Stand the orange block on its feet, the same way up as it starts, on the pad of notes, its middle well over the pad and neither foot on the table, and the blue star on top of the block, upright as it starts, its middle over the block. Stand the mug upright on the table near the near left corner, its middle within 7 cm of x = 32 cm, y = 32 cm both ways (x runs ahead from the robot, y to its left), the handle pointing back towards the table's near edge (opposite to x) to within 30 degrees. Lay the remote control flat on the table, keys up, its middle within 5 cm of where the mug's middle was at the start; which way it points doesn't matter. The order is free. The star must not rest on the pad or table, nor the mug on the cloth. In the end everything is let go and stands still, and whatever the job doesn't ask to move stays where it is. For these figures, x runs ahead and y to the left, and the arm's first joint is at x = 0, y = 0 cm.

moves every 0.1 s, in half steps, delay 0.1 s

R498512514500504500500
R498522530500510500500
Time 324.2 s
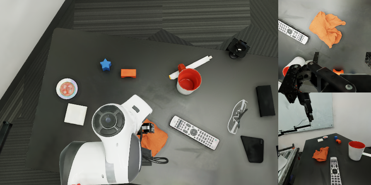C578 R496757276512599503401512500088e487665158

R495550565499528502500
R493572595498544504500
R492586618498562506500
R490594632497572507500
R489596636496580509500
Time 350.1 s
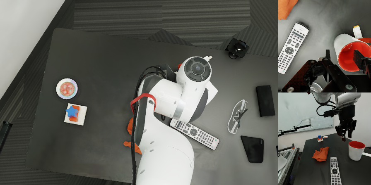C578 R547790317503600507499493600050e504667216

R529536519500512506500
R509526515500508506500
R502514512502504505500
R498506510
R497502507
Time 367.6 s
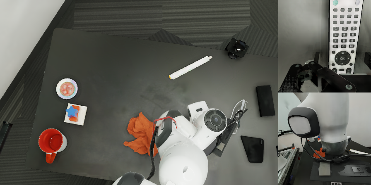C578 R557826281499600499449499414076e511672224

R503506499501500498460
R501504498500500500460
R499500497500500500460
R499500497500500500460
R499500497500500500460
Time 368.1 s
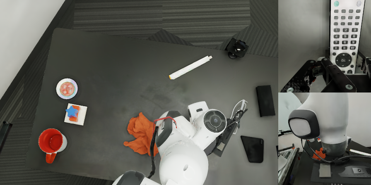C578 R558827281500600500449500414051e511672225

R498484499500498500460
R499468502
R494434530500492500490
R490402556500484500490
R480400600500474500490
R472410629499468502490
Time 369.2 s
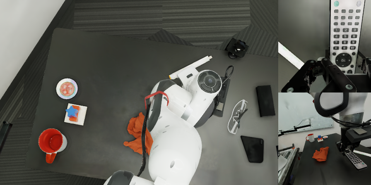C578 R550812316499600504478503403051e508675229

R504560580493480497490
R509552547493486497490
R511540526493492497490
R511520515495496496490
R509504510495496496490
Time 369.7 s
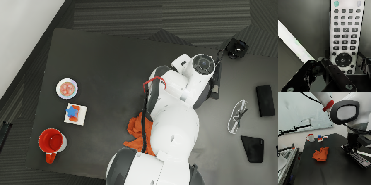C578 R549823325498600501485501401051e511683240

R508494508
R507490505
R506492502
R506492502
R504494500
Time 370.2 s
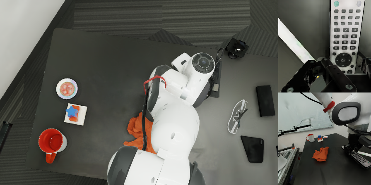C578 R550823326499600501487501401051e511684241

R503496499
hold
hold
hold
hold
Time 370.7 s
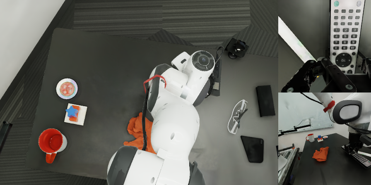C578 R550822326500600500488500401051e511684241

hold
hold
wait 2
R500508500
R499516502
R499520502
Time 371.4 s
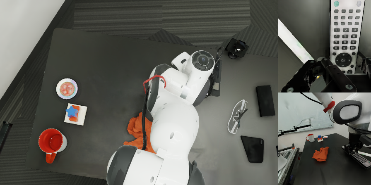C578 R550823326500600499487499401051e511685242

R501522503
R500522504
R501522507
R501518509
R502512510
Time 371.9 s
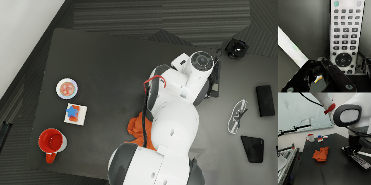C578 R550826325500600498487498401051e511687243

R502508510
R501504509506500500530
R501506509506500500530
R501506507504500500530
R500506506504500500523
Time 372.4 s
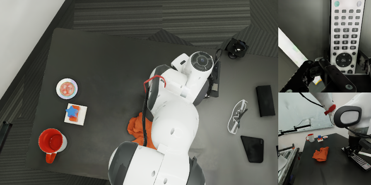C578 R551827325500600498487498401067e511687244

R500506506504500500514
R500506506504500500506
R498506504
R497504501
R496502500
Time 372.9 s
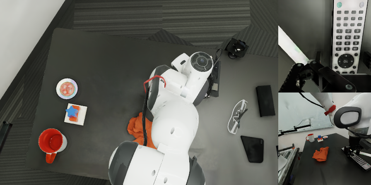C578 R551828326501600499487499401081e512688244

R496500498
R497498497
R499498497
R500498496
R497498497
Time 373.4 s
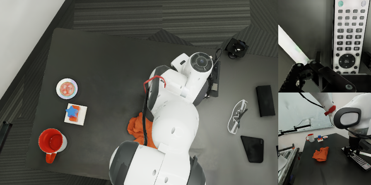C578 R551828326500600500487500401081e512687244

R497498497
R496498498
R498496499
R495482491
R494470484
R494434484
R495402487
R495376487
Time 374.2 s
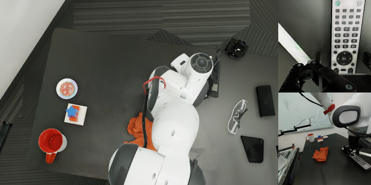C578 R550823326500600501487501401081e511684241

R495364485
R498388484
R501416483
R503456482494500500500
R505484483494502500500
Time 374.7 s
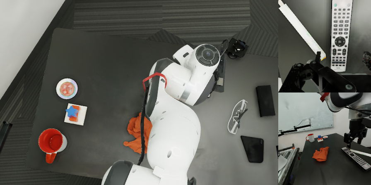C578 R549803327499600503487503401081e508677233

R505498483493502497500
R504502484493500497500
R505500489494500498500
R504498491494500498500
R505498493
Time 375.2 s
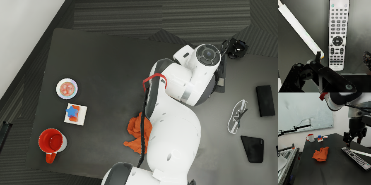C578 R549803326499600502487501401081e508676232

R504496495
R504496500
R504494502
R501496503
R498496504
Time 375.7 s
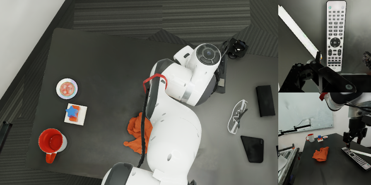C578 R550803325500600500487500401081e508676232

hold
hold
hold
hold
hold
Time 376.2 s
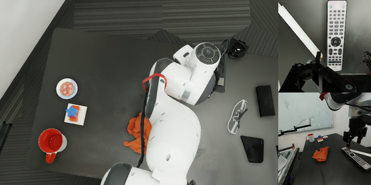C578 R550802325500600500487500401081e508676232

hold
hold
hold
hold
hold
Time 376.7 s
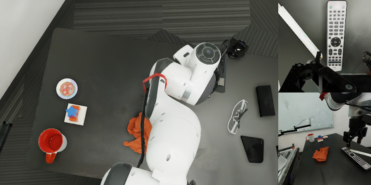C578 R550802325500600500487500401081e508676232

hold
hold
hold
hold
hold
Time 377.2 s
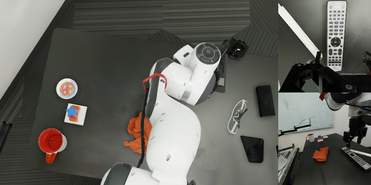C578 R550802325500600500487500401081e508676232

done
